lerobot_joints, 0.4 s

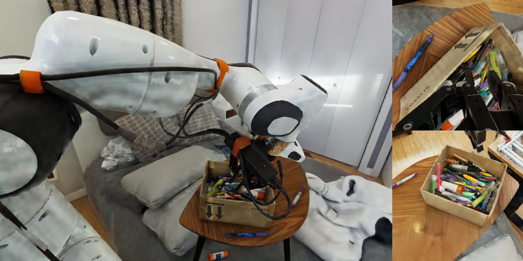R joints -5 -14 -26 -124 14 96 -16, 391 -152 163, -8 41 -91, 29 88 37, 19. Camera -60 -333 586, 73 52 -45, 57 -82 -3
{"j1.pos": -5.1, "j2.pos": -14.2, "j3.pos": -25.5, "j4.pos": -124.3, "j5.pos": 14.1, "j6.pos": 96.4, "j7.pos": -15.8, "grip.pos": 23}

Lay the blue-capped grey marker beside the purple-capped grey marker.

{"j1.pos": -0.2, "j2.pos": -2.4, "j3.pos": -22.3, "j4.pos": -112.6, "j5.pos": 13.4, "j6.pos": 88.5, "j7.pos": -23.1, "grip.pos": 24}
